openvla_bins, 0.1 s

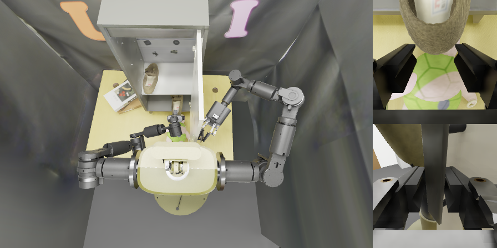R 81 71 925, -56 83 0, -82 -55 16, 20. L -74 -47 1306, -1 -7 100, 100 0 1, 45. Camera 1421, 1 -31 -95

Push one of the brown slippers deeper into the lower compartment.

128 128 128 128 128 128 53 128 124 130 133 127 128 153
